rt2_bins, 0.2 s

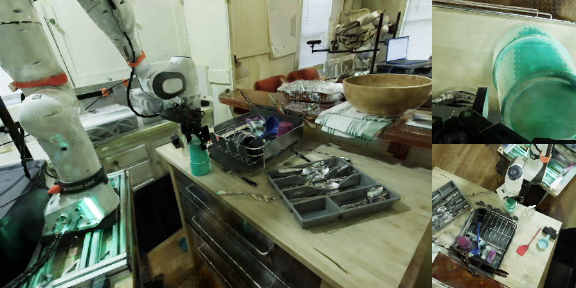R 389 91 115, 0 -1 -100, -38 93 0, 85. Camera 203 -671 490, 30 85 -43, 92 -38 -10

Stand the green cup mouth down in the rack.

0 128 128 128 128 128 128 13
